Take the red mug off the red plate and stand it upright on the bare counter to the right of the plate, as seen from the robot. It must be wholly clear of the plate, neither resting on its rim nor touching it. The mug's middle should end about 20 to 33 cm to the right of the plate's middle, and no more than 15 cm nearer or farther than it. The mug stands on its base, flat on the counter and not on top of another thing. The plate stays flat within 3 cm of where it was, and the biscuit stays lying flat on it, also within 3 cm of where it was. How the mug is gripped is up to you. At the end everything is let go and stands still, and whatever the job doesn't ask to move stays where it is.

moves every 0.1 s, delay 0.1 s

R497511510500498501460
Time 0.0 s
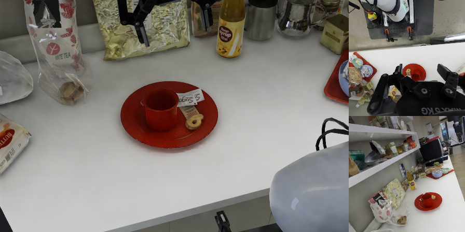C544 R503600394520598499404520481087e567539304

R494521521500496502460
R492531529499494502461
R492536534499493502472
R494536537498493502481
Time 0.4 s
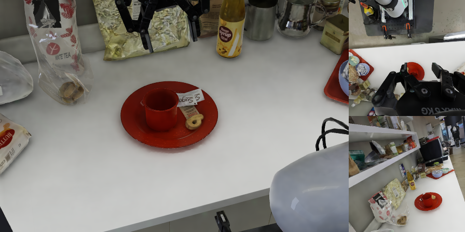C544 R500606399518598500404517478060e566538306

R497527531499494502491
R498526531499494502500
R497526532500494502500
R496530535500493502500
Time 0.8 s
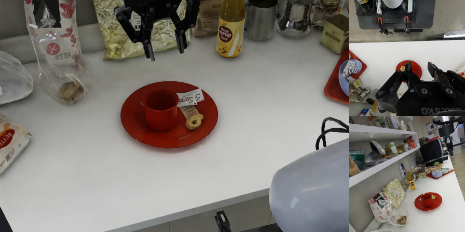C544 R498616407515599500405514473046e563535314

R497525529500494501500
R497527530500494501500
R496528532500494501500
R496531535500493502500
